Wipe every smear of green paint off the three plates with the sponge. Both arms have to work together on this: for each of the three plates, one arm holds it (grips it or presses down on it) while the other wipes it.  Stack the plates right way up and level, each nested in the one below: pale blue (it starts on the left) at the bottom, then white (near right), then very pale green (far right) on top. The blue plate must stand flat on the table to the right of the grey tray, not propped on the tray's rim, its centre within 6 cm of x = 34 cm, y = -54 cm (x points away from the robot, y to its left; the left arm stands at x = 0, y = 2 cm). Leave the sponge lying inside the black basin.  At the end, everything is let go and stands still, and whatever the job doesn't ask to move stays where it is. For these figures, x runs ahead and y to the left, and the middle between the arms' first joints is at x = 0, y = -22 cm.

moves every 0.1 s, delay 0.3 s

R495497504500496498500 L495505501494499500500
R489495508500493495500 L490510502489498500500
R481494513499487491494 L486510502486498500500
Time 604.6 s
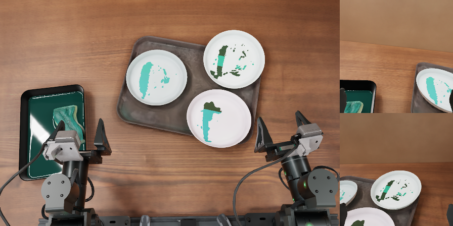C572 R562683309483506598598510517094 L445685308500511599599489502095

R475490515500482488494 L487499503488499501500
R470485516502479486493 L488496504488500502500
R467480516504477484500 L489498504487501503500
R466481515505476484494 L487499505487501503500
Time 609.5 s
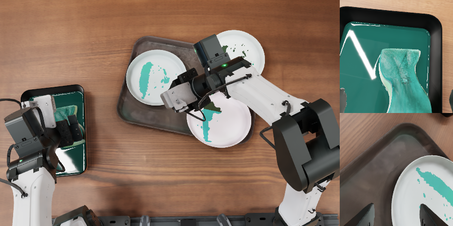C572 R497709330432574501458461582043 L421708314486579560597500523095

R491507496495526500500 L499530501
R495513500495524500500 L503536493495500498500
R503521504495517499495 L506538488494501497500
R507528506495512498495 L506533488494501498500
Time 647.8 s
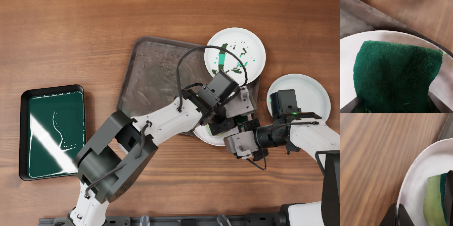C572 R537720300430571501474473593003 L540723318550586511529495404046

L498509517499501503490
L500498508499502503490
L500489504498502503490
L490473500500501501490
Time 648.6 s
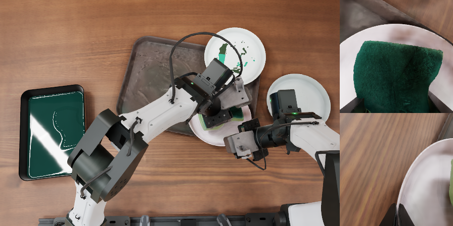C572 R537720300430571501474473593003 L535716321547588508531492405046

L454462480504502496490
L462476483502502498490
L471484485502503499490
L483498490
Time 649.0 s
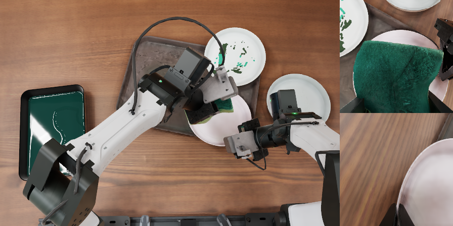C572 R537720300430571501474473593003 L524693320555582516532497405046

L490508492499502502490
L494514494497502503490
L494516494497501503490
L495514495498501503490
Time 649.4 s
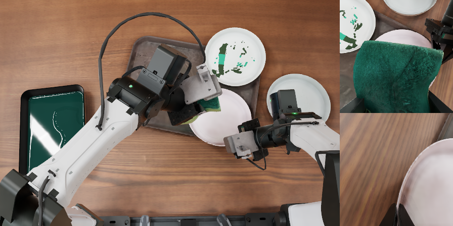C572 R537720300430571501474473593003 L516684317558579519531500405046

L495514496498501503490
L496510498
L497507499
L498506500
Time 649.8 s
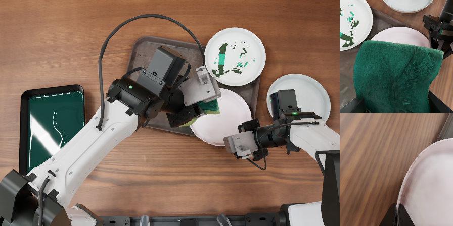C572 R537720300430571501474473593003 L516685316558580518530499405046

L499504500
L499502501
L500502501
hold
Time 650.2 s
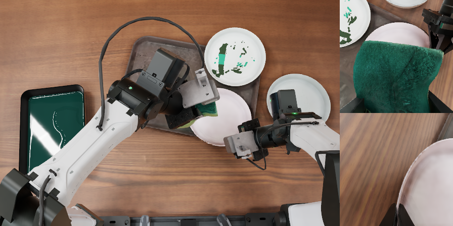C572 R537720300430571501474473593003 L515687315557580517530499405046

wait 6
R498489503
R496477506
R497460509
R496446513506500501498
R509442523512505501498
R520440534519509503498
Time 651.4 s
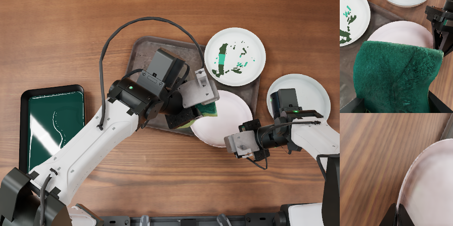C572 R537717298431573497475480595003 L515687315557581516530499405046

R529450543524512504498
R532462544526512503498
R526470537524508503498
R527473536524508502498
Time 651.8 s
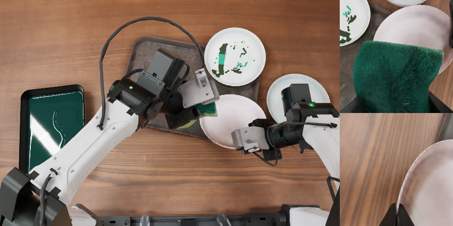C572 R544708296437578497486492599003 L515687315557581516530499405046

R530475537525508501498
R528475535525507501498
R529480534524507500498
R531483534524508499498
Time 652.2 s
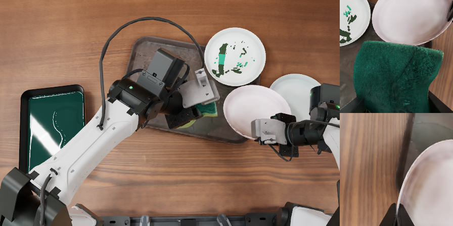C572 R556707301441580512505489599003 L515687315557581517530499405046

R529486531522507499498
R526489528520506499498
R523491527519504499498
R521491525518503499498
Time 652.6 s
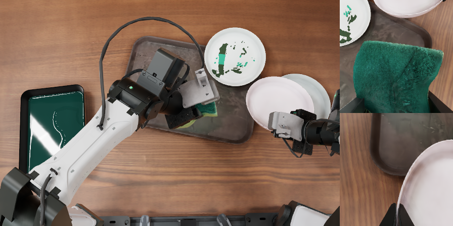C572 R567708306448581528522481596003 L515687315556581517530499405046

R517489524518501499498
R513487524518500499498
R510485524518498499498
R509484523517497499498
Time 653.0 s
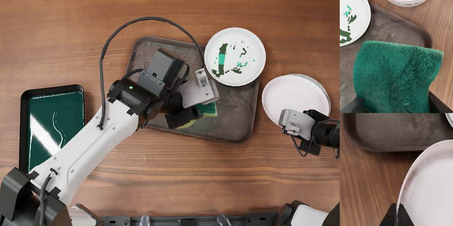C572 R575712309454581536533478592003 L515687315556581517530499405046

R508484522517497498498
R508483522518496498498
R508483522518496498498
R508483523518496498498
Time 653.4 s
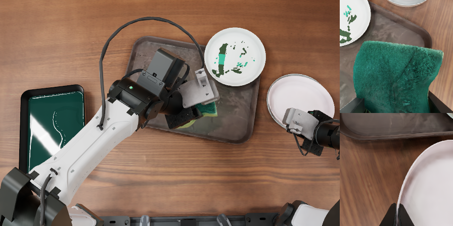C572 R579714310457581539539477589003 L515687315556581517530499405046

R506482522517495498498
R504480521517494498498
R503479521517493498498
R503479521517493498498
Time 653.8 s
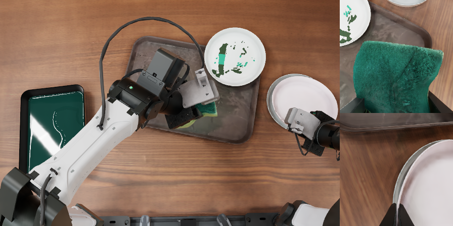C572 R581716311459581542542476588003 L515687315556581517530499405046

R502479520517493498498
R502478520517493498498
R500479517515493499498
R498480515513493500498
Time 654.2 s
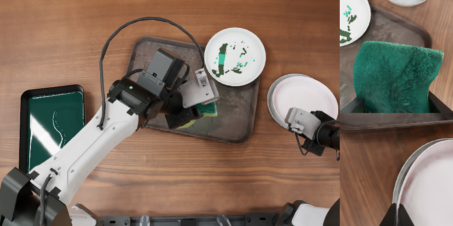C572 R582716311460581542542475587003 L515687315556581517530499405046

R498482513512495500498
R499485512509496500498
R500489508506498500498
R500494504
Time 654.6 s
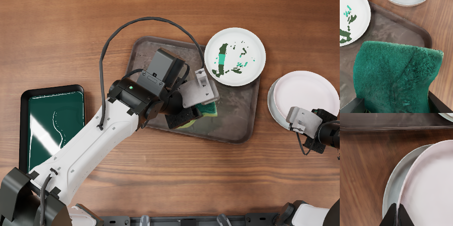C572 R582715313459578547539469587003 L515687315556581517530499405046

R500498501
hold
hold
hold
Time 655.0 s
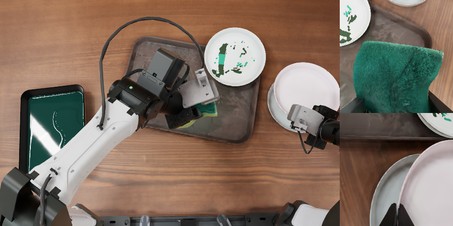C572 R582711316457575551537463585003 L515687315556581517530499405046

R499506494498500501498
R497510490497499501498
R495512488497498502498
R493517487496498502498
R492520487496499503498
R491523487495499504498
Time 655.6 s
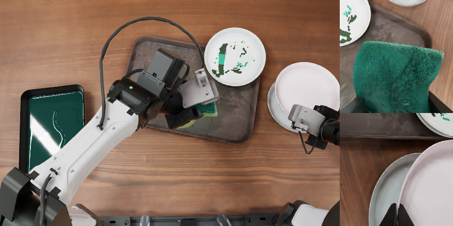C572 R582711316458574552537462585003 L515687315556581517530499405046

R491522486494499504498
R491521487494499504498
R492521488495500504498
R492523488495500504498
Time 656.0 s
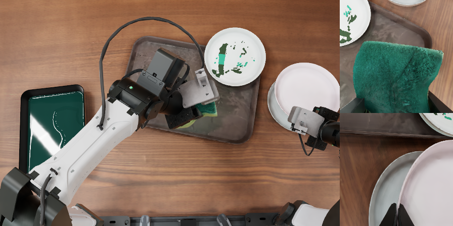C572 R582713315458574552535461585003 L515687315556581517530499405046

R491523486494500504498
R490519486494500504498
R491516487494500504498
R491514488495500504498
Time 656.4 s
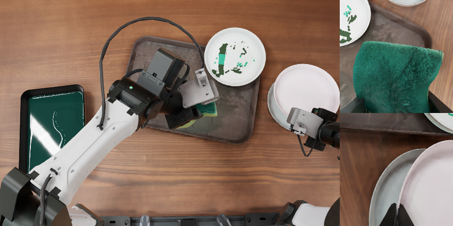C572 R583716316458574552535460585003 L515687315556581517530499405046

R491514488495500503498
R491514488495500503498
R491514487494499504498
R493511490495499503498
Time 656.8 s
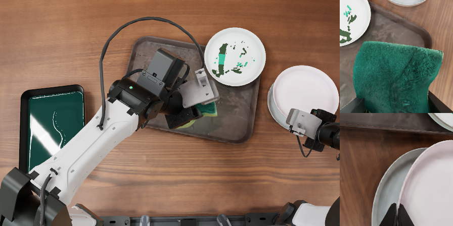C572 R583716315457574552535461585003 L515687315556581517530499405046

R496507494497500502498
R497503496
R499501498
hold
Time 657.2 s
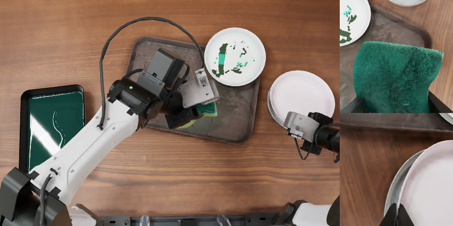C572 R581719313455575549536465586003 L515687315556581517530499405046

hold
hold
R500500500500500500529
R500500500500500500529
R500500500500500500518
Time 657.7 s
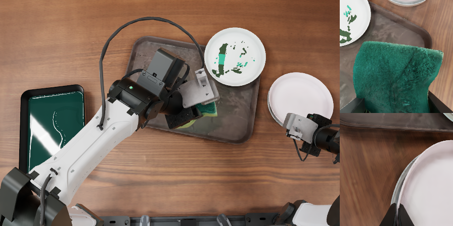C572 R580720312455575548536466587003 L515687315556581517530499405045

hold
hold
hold
R500489500 L493505507
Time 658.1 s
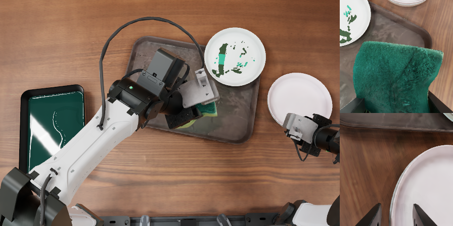C572 R580720312455575548536466587030 L515687315556581517530499405045

R501478501 L487511515
R503462505 L482516522500499500490
R508450513506499496500 L481519522
R509452515507499495500 L485517516
R496465522508494495500 L485517516499504498490
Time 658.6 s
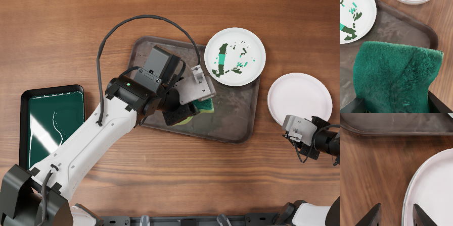C572 R578718309452576544537472588030 L512689319556581518532499405045

R483475527509489495500 L484517517500504498490
R479481525507488496500 L486514515500504498490
R477489528507488496506 L490510512500504498490
R475496532507487496506 L494506511501504497490
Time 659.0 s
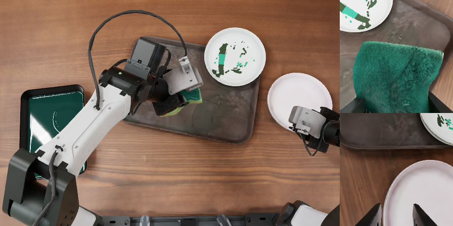C572 R578706313452575546533467588030 L505695327554582519535499406045

R474501530506487497500 L495503511501503497490
R473503530506487497500 L498500507501503497490
R472503532507487496500 L501497503501503497490
R473502530506487496500 L503496500501503497490
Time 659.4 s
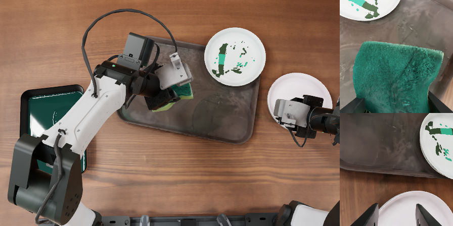C572 R569705320447574542517460590036 L500700332554582518535498406045

R476502528505488496505 L503496500501503497490
R480501527506490496505 L503496500501503498490
R483500525507491496500 L503496500501502498490
R486499522506492496500 L502497501
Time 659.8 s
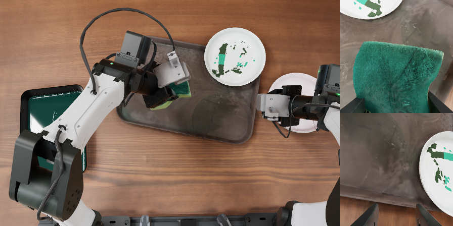C572 R559708327442573537502456590037 L500701333555582518534498406045

R489498520505493496500 L501498500
R493497517505495496500
R494497516505496496500
R495497515505496496500
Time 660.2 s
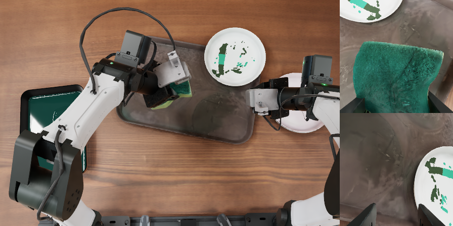C572 R553710332439572533493454588040 L500700333556581517532498405045

R494498516505496496500
R494498516505496496500
R494498516505496496500
R494498516505497497500
